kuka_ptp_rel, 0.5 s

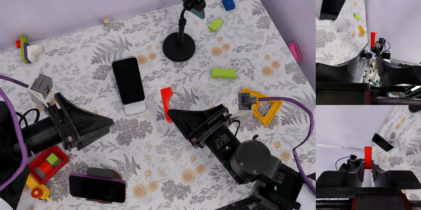R joints 39 59 28 23 22 77, 302 -97 234, 95 30 -11, -2 -30 -96, 25. L joints -15 88 63 -5 56 -57, 321 60 247, 26 -93 -27, -6 -30 95, 55. Camera 150 -6 772, 32 -10 -94, -31 -95 0

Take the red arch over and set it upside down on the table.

R: PTP_REL {A1 13.06, A2 5.84, A3 3.28, A4 5.42, A5 14.13, A6 6.16}
R: GRIP(11.0)
L: PTP_REL {A1 -3.77, A2 9.43, A3 -0.91, A4 27.31, A5 3.98, A6 -21.74}
L: GRIP(54.8)
